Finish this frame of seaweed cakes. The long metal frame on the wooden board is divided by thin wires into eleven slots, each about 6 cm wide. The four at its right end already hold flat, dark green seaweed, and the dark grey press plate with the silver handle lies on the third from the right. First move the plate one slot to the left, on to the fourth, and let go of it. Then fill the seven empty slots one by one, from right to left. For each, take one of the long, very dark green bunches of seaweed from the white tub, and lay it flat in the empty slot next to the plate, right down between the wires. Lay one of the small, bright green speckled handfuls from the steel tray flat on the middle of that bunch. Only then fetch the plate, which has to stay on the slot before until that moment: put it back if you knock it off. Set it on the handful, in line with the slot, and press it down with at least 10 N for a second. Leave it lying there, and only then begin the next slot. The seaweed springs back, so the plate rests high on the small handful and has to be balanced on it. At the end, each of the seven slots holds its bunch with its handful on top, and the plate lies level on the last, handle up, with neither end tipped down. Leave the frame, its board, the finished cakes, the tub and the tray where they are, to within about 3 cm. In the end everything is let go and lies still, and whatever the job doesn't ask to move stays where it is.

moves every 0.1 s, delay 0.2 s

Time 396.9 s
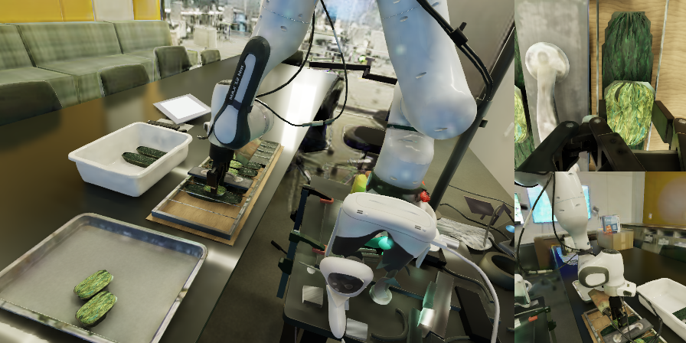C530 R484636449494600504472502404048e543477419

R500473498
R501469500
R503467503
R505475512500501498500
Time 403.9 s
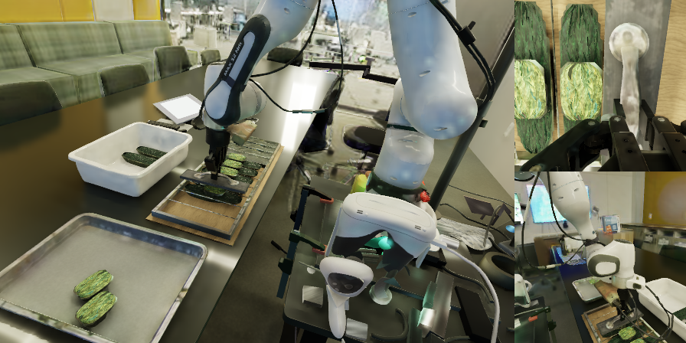C530 R483626453500600498474498404019e547473419

R497508496
R496508497
R496508499
R496506500
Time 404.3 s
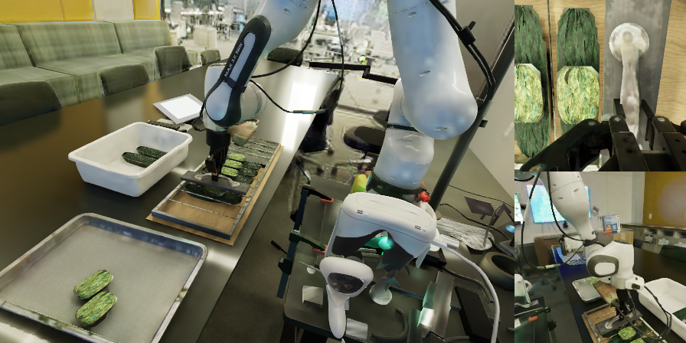C530 R483627452501600498474498403019e547473418

R496505501
R495504501
R495504501
R496504500
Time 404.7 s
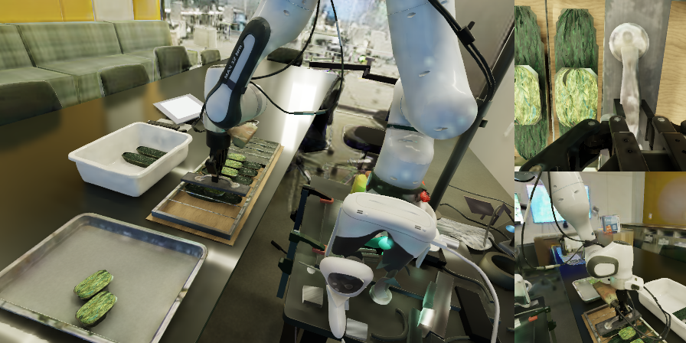C530 R483628451501600498474498403019e547473418

R497503500
R498502501
R498501502
R498500502
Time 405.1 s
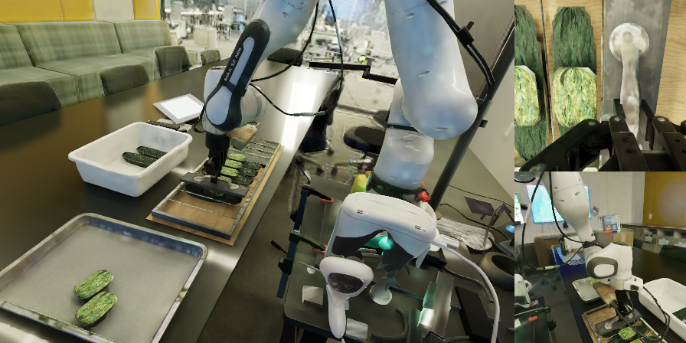C530 R483629451500600499472499404019e546474418

R498499502
hold
hold
hold
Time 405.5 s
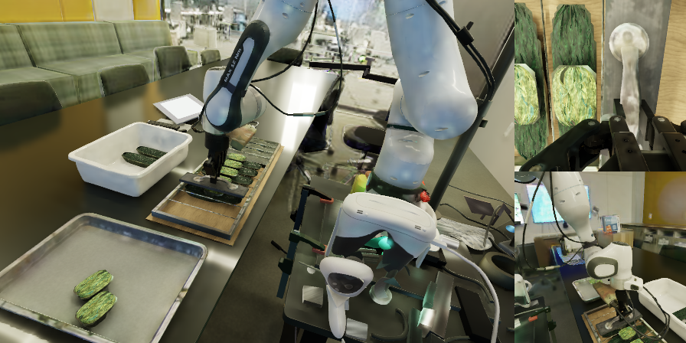C530 R482629451500600500472500404019e546474418

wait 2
R501509501
R501516500
R501521500
R499518500
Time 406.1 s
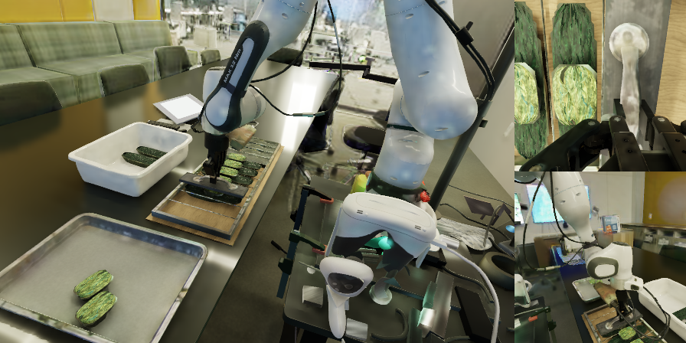C530 R482629451500600500472500404019e546474418

R499518500
R499520500
R499522500
R499525500
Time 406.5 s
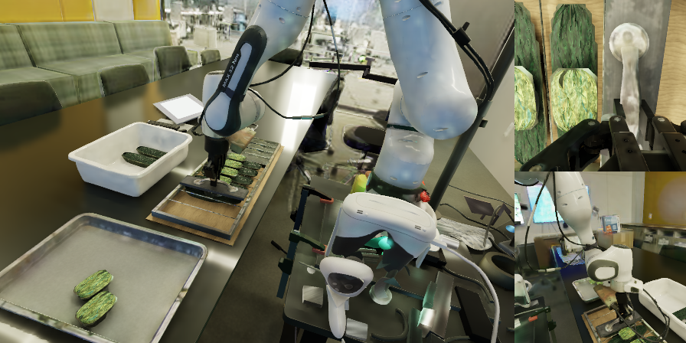C530 R482632451501600500472500404019e544476419

R499528500
R499531501
R499533501
R499533501
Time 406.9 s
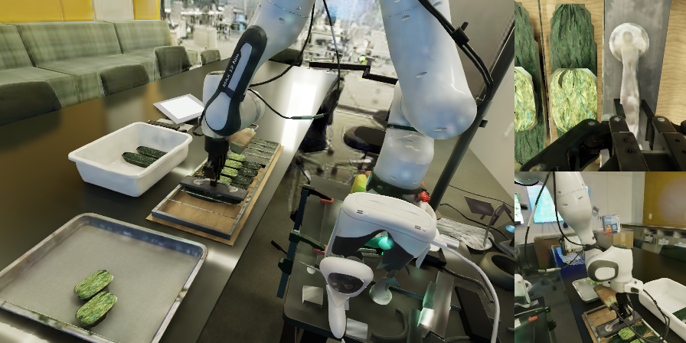C530 R482632451500600500472500404019e544476419

R499533501
R499533501
R499533501
R499533501
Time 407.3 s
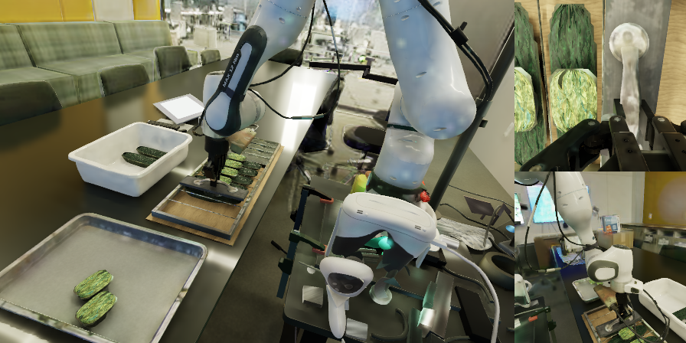C530 R482632451500600499471499404019e544476420

R499533501
R499533501
R499533501
R499533501
R499533501
R499533501
R499533501
R499533501
R499533501
R499533501
R499533501
R499533501
R499533501
R499512501501499500540
R499491501501499500540
R500491500501499500539
R500490499500499500530
R502485497500499500521
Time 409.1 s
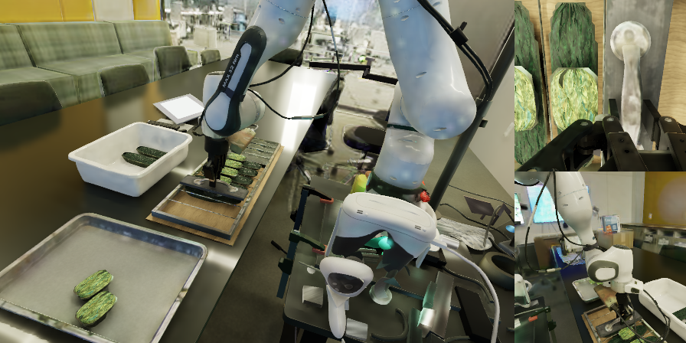C530 R482632452500600500472500404029e544476420

R504479497500499501512
R504467497500500502500
R505457496500500502500
R500452499500501503500
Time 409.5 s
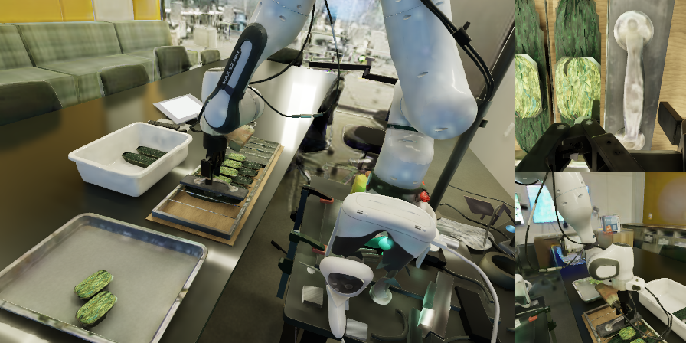C530 R480630453499600501472501404059e544475419

R495451502500501504500
R487461507500501504500
R481473512500501504500
R474485516500500503500
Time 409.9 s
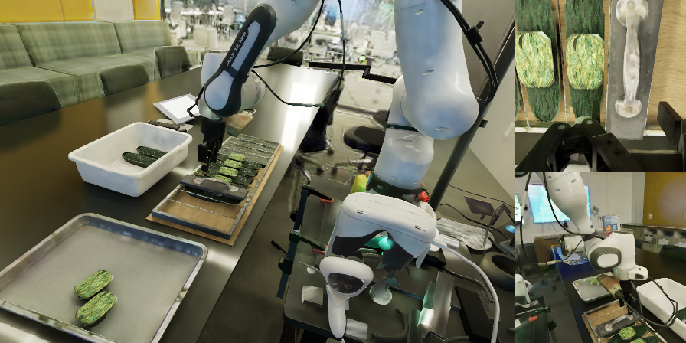C530 R476617455494600503472501404058e551470417

R469494519500500502500
R466500522500500502500
R463505523500500502500
R462508523499500502500
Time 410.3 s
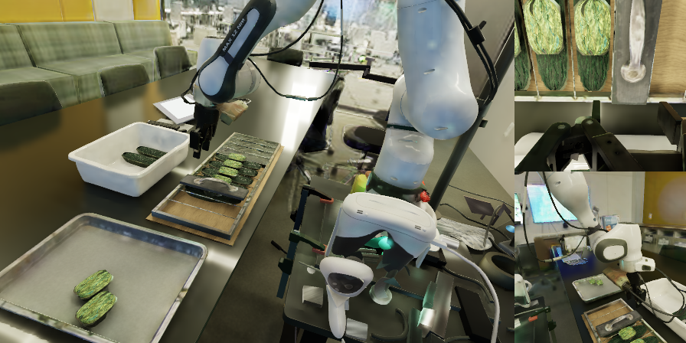C530 R469610460489599504471501404058e553468418

R460509522499499503500
R459509522499499503500
R458508521498499503500
R458508521498499503500
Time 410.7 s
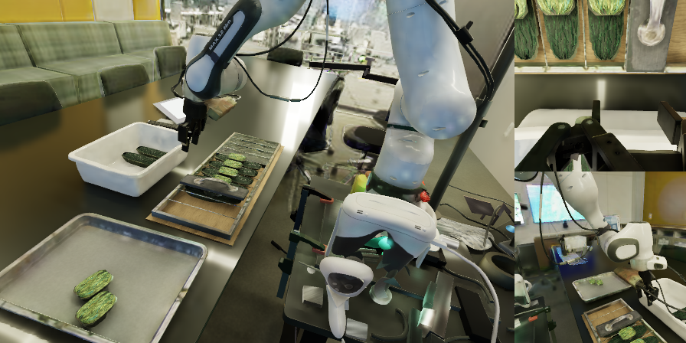C530 R457610468485599507469502405058e547474421

R457508521498499504500
R457508520498499504500
R457508520498498504500
R456508520498498504500
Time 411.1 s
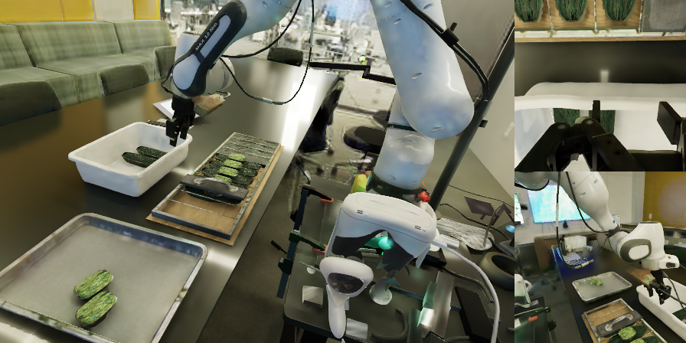C530 R445610476482598509468503405058e541480424

R456509520497498504500
R456513520497498504500
R456516520497498504500
R459524518497498503500
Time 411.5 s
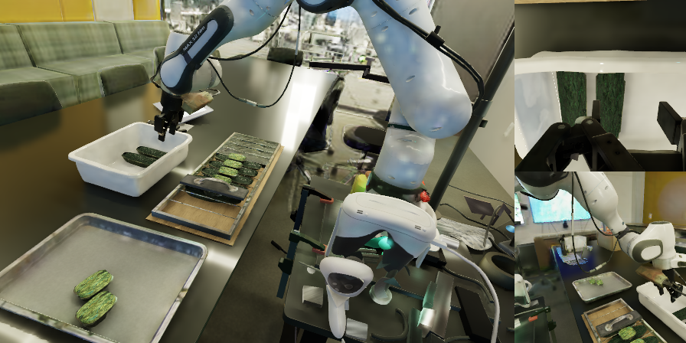C530 R434610483478597511468503405058e536488427

R460531516497498503500
R466536513497498502500
R471537509497498502500
R476535506497498502500
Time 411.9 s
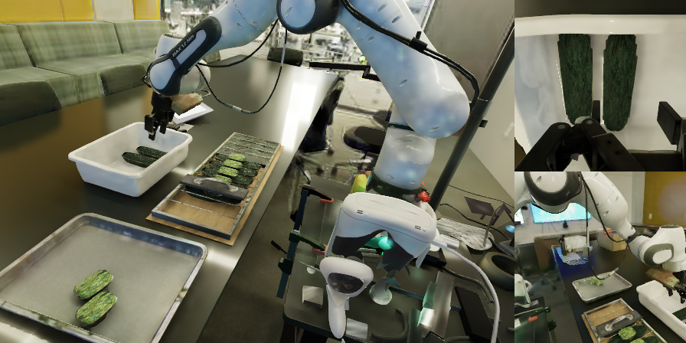C530 R424614490476596511467503406058e531498431

R482525502496498502500
R486521500496498501500
R488517499496499501500
R490516498496499501500
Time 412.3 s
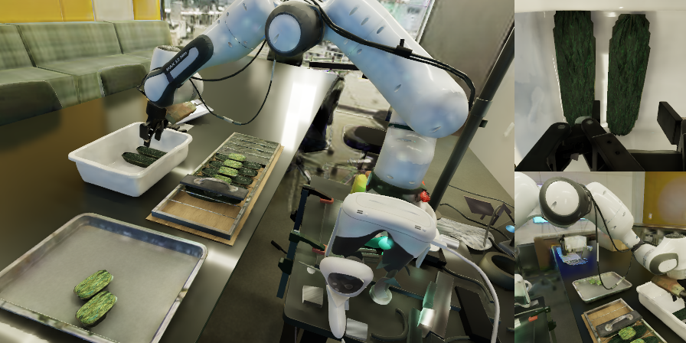C530 R418622493475596512468504405058e527509434

R491516497496499501500
R493516497496499501500
R493515497496499501500
R494515497496499501500
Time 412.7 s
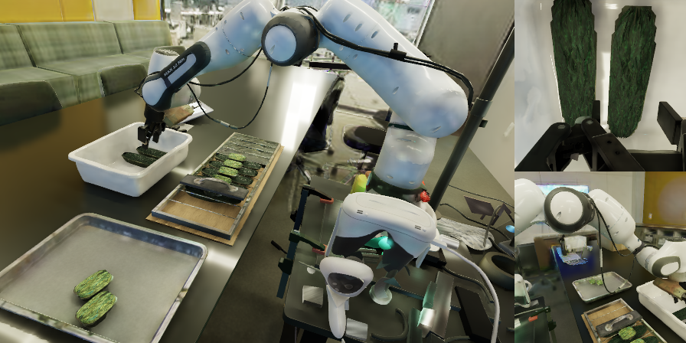C530 R416626494475596512468504405058e526514435

R494514496495499501500
R495512495495499501500
R496509495496499501500
R497507494496499501500
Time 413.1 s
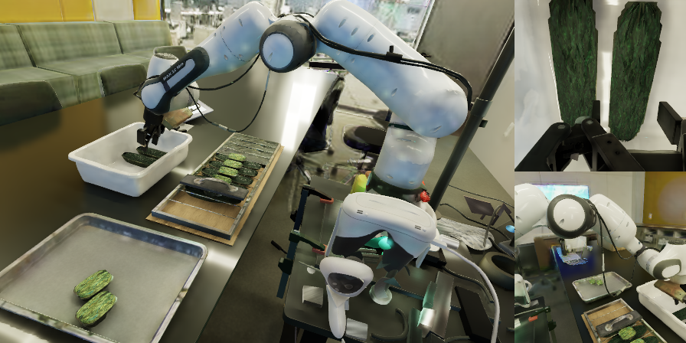C530 R415628495475596512468504405058e525517436

R498506493496499501500
R499505493496499500500
R499505493496499500500
R499505495496499500500
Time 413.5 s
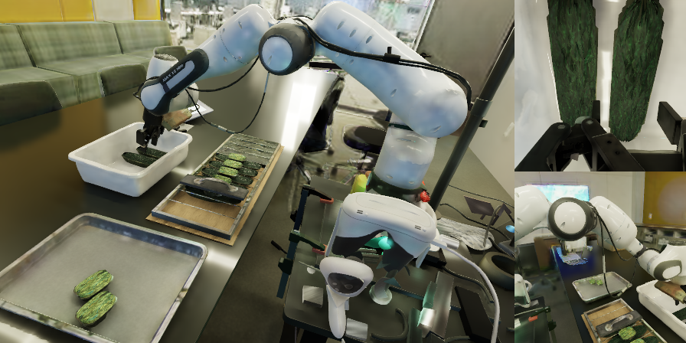C530 R414629495475596512468503405058e525519436

R500503497
R500502499
hold
hold
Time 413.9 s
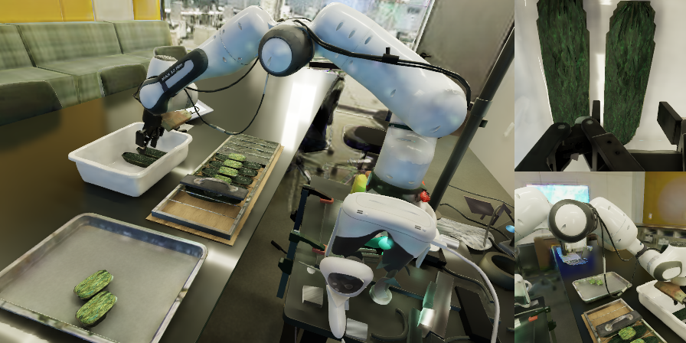C530 R414630494475596509468500405058e525519436

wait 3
R500506499
R500513498
R500520498
R499524499
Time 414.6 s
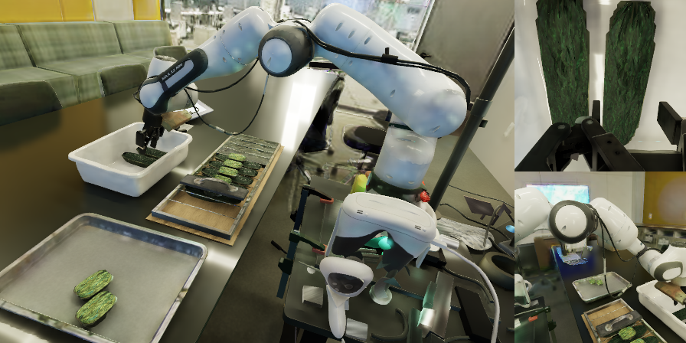C530 R414630494475596508469499405058e525520437

R497523500
R496516502
R495513503
R495510503502501503500
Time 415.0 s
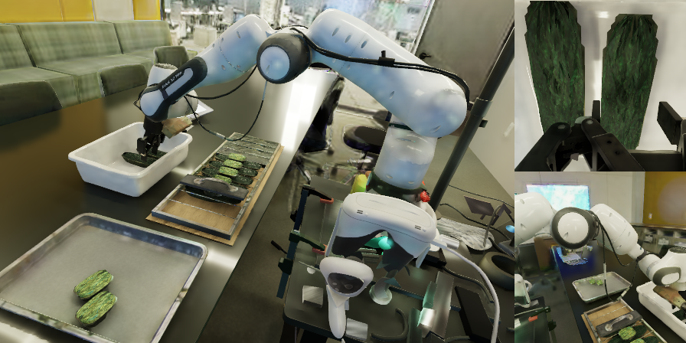C530 R415637493476597507470499405058e524524437

R495510503502501503500
R496510503502501502500
R496510503
R496510503
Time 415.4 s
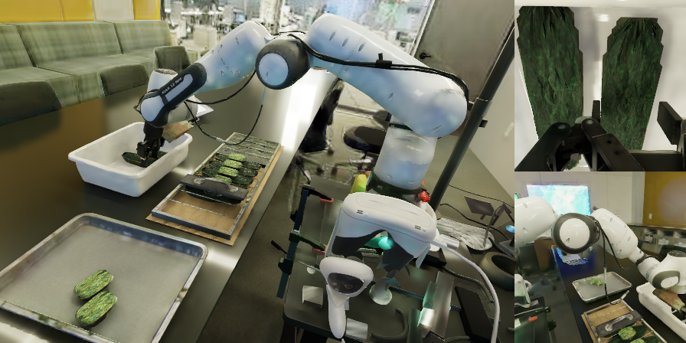C530 R415640492476597507470499405058e524527437

R496508503
R496505504
R496502504
R496501504
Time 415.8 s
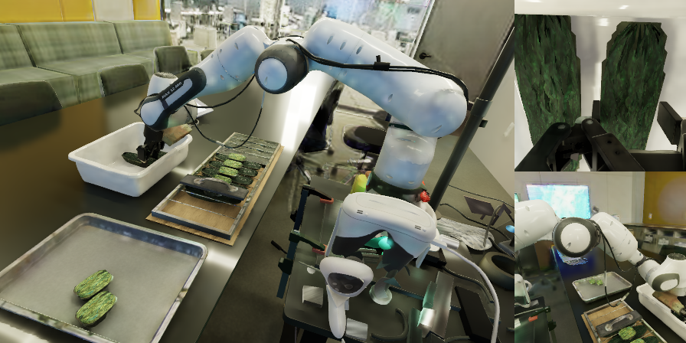C530 R415644492476597507470500405058e524530437

R497500504
R497500503
R498500503
R499501502
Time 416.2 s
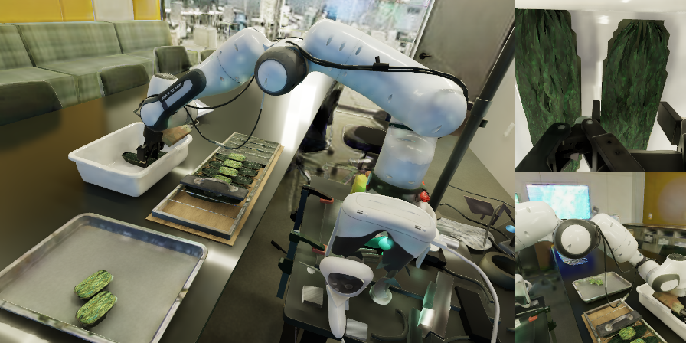C530 R414644492476597507470500405058e524530437

hold
hold
hold
hold
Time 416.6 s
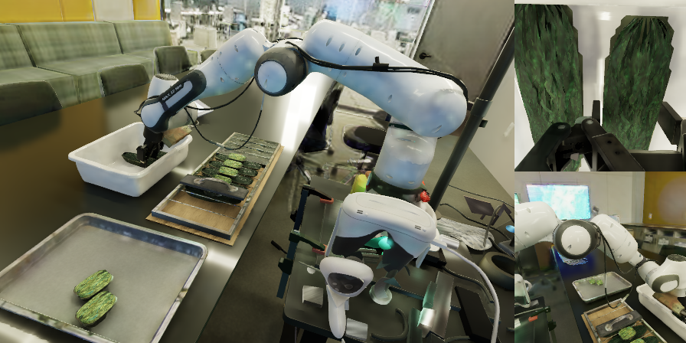C530 R414644493475596508470500405058e524531437

hold
R500499500500500500460
R500499500500500500460
R500498500500500500460
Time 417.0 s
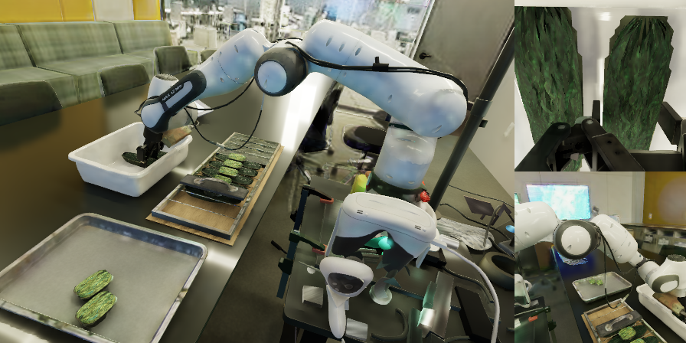C530 R414644493474596508469500405057e524531437

R500498500500500500460
R501498500500500500460
R501498500500500500460
R501491500500500500460
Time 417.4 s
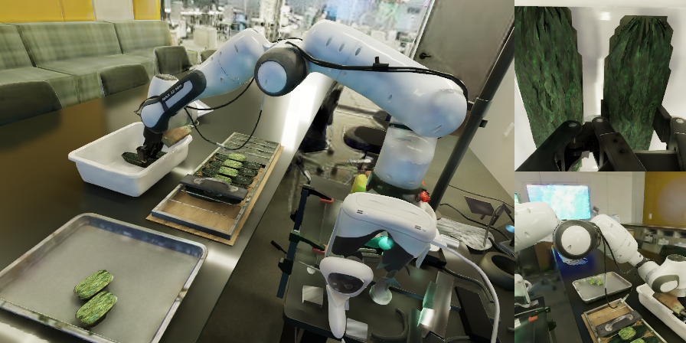C530 R414644493474596508469500405044e524531437

R501483499
R502469499
R504456498
R508441497
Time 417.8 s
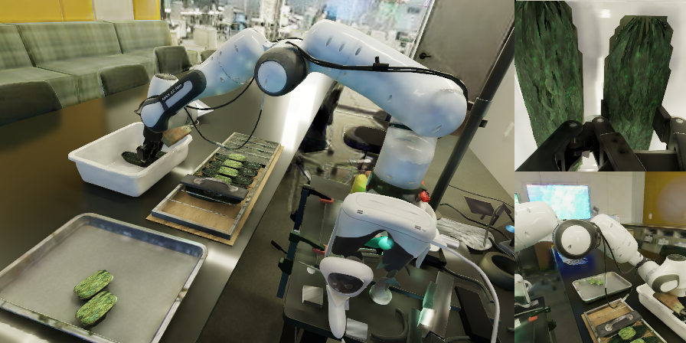C530 R413643494474596509469500405043e524530437

R513433495499499498461
R518428492499499496463
R521427489498499495463
R530436482499498495463
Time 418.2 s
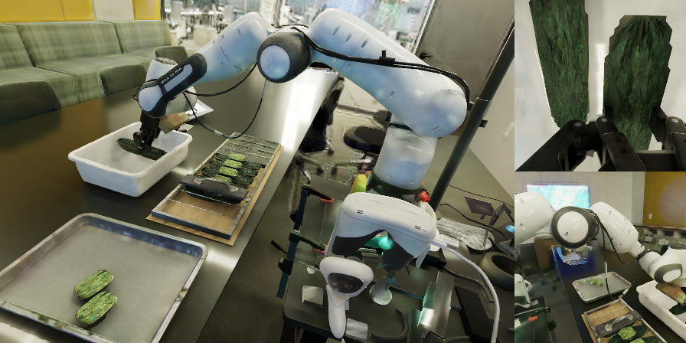C530 R410628495470595510468500405038e525521437

R538445476499498495490
R547465469499498495490
R553480463500498495490
R556490461500498496490
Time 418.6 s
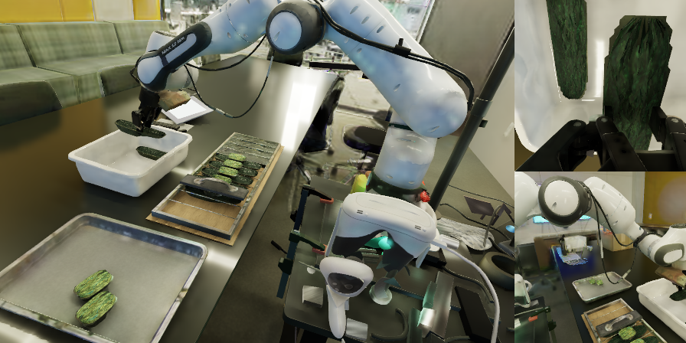C530 R412610493470595509468499405038e528506434

R557496460501498496490
R557496460501498497490
R557495461501498498490
R556493461501498498490
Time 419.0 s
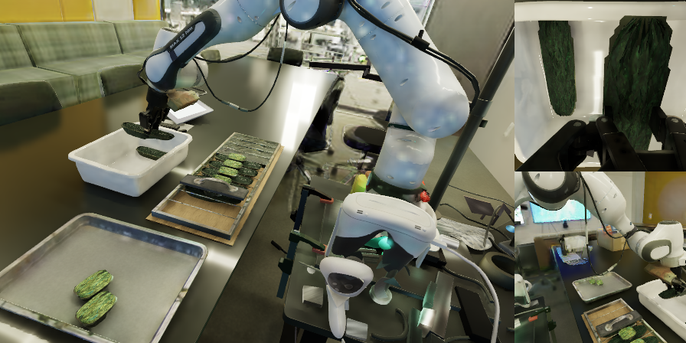C530 R422609483473596508469499405038e533494430

R556492461
R555492461
R554492461
R553492462500498499490
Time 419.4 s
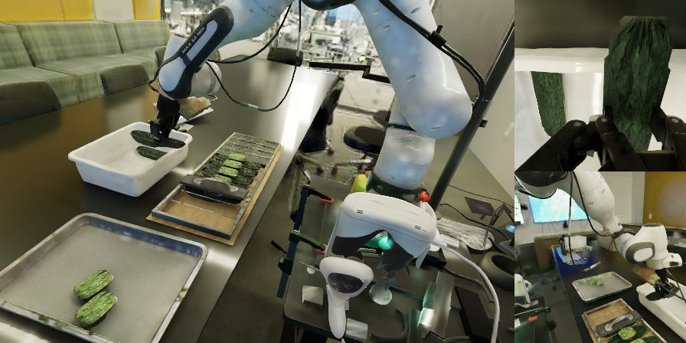C530 R434611473473596508470500405038e537485425

R552492462
R551492462
R550492461
R549493461
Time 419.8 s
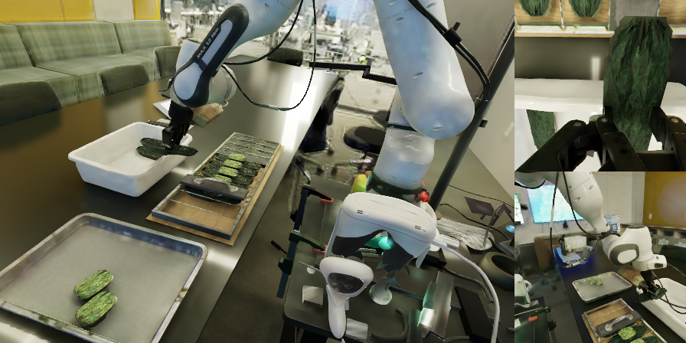C530 R444612465474596508471500404038e542478421

R548494461
R547497462
R546501463499499501490
R544506465
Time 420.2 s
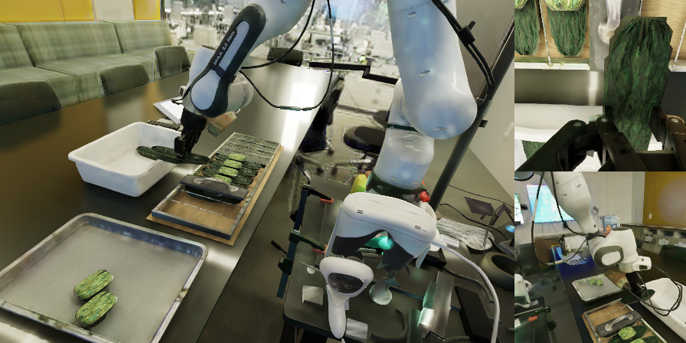C530 R457613454475596508472501404038e548472417

R542510467
R538513472
R533513477
R527511483500500500490
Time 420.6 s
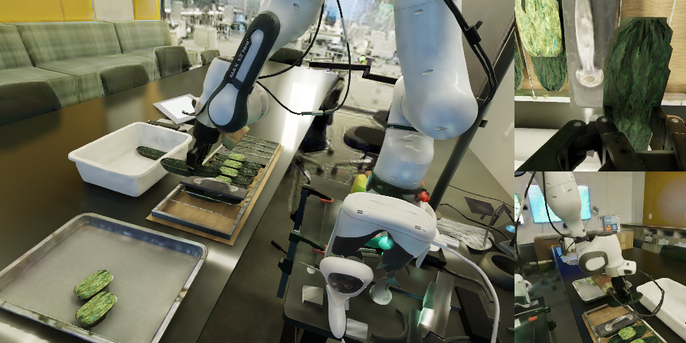C530 R467618444474596508473500404038e550470415

R519506490
R515506493
R513506493
R512507493
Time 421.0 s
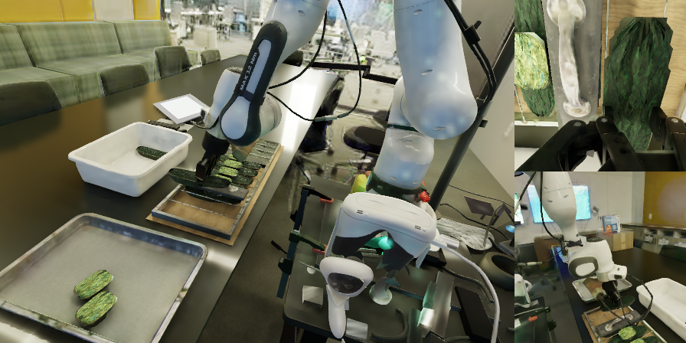C530 R474622438475596507474500403038e550470415

R512507493
R511506494
R510505495
R510504496
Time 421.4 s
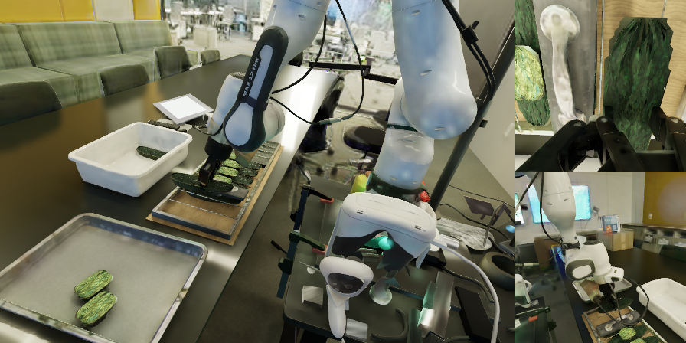C530 R476624436475596507474501403038e549471415

R510504496500500501490
R508502497
R507501499
R505499500
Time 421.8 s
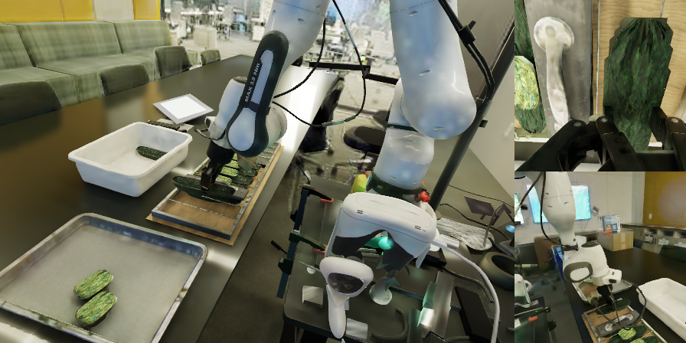C530 R478626435474596507474501403038e548472415

R505498500
R505497500
R505497500
R504497501
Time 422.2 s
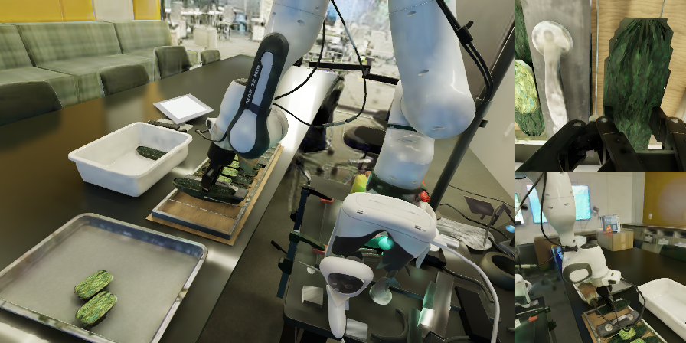C530 R478627434474596507474500403038e547472416

R503497501
R502497500
R501497500
R501496500
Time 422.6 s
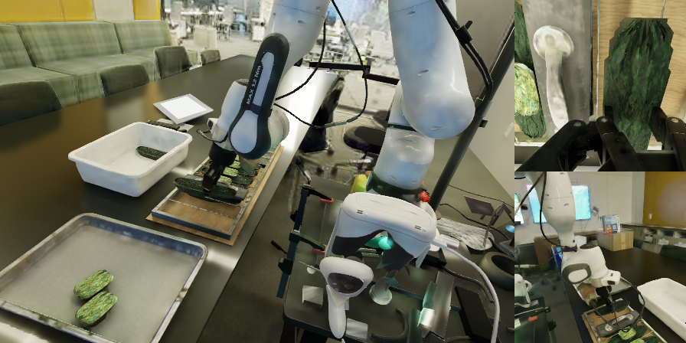C530 R479627435474596507473500404038e547472416

R501497500
R501497500
hold
hold
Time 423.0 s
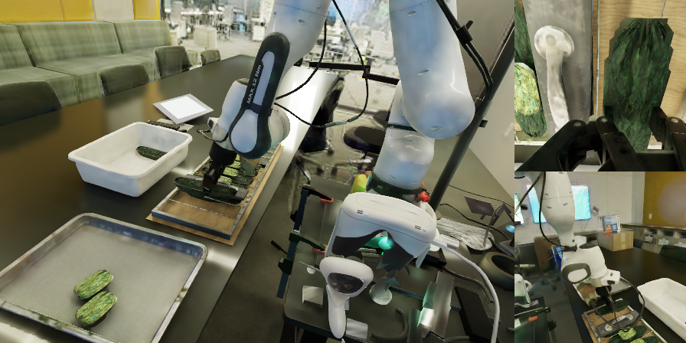C530 R479627435474596508474500403038e548472416

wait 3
R500511500
R500519500
R500525500499501499490
R498524501
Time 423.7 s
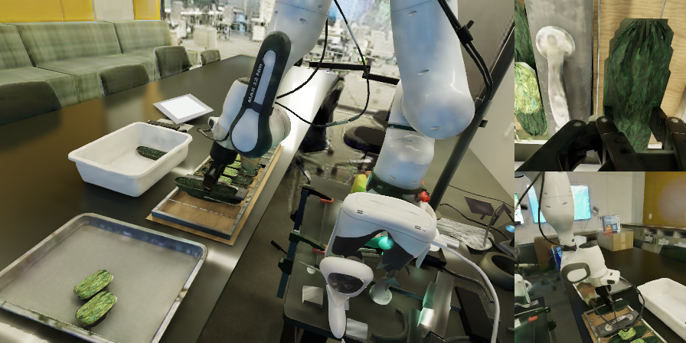C530 R480627434474596507474500403038e548472416

R496524502
R492522502
R491521502
R491521502
